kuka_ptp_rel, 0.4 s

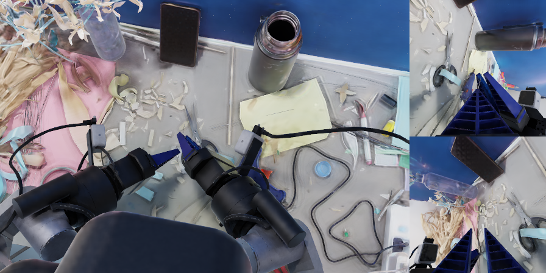R joints 7 -17 28 -117 -35 33 -53, 342 18 117, 68 61 -41, -1 -55 -84, 21. L joints 12 32 -29 -123 37 26 28, 312 32 118, 65 -61 -44, 26 -37 89, 1. Camera 122 -60 1151, 22 4 -98, 18 -98 0

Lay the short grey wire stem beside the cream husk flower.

R: PTP_REL {A1 -1.47, A2 -0.66, A3 1.01, A4 1.20, A5 0.75, A6 -1.23, A7 2.01}
R: GRIP(0.0)
L: PTP_REL {A1 -0.01, A2 -0.04, A3 0.00, A4 -0.06, A5 -0.07, A6 0.08, A7 -0.03}
L: GRIP(0.0)
